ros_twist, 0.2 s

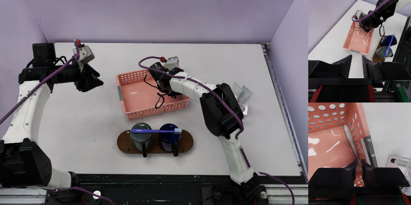R 445 -105 42, 58 -36 -73, -11 -92 36, 16. L 351 204 265, 43 -80 -41, -88 -47 0, 34. Camera -167 0 952, 52 1 -86, 0 -100 -1

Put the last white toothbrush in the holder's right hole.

right_twist: {linear: {x: 0.002, y: -0.003, z: 0.001}, angular: {x: -0.01, y: 0.00, z: 0.01}}
right_gripper: {position: 0.016}
left_twist: {linear: {x: 0.000, y: 0.000, z: 0.000}, angular: {x: 0.00, y: 0.00, z: 0.00}}
left_gripper: {position: 0.034}
